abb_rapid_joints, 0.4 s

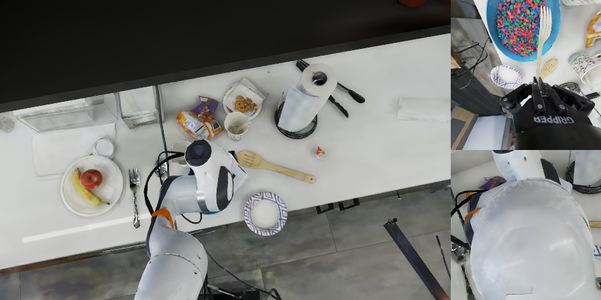R joints 12 10 -29 -123 -18 137 90, 545 -212 147, 1 -30 -95, 100 -7 4, 9. Camera 322 -159 1265, 27 -2 -96, -8 -100 0
MoveAbsJ [11.7,10.0,-28.5,-123.5,-17.8,137.4,90.5], vmax, fine, tool0;
g_MoveTo 9.2;

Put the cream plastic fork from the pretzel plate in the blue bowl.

MoveAbsJ [12.6,7.0,-28.6,-132.6,-21.6,144.0,94.9], vmax, fine, tool0;
g_MoveTo 0.3;
